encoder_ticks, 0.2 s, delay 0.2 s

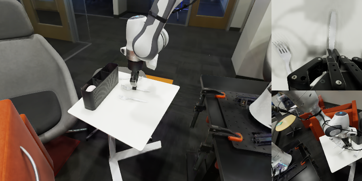R joints -25 44 3 -118 -5 162 -19, 523 -201 20, 0 1 -100, 0 100 1, 8. Camera 403 480 532, 13 -78 -61, -98 -18 2
1760,2546,2082,700,1988,3895,1831,8

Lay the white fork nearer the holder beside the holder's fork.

1766,2548,2077,704,1979,3896,1840,0
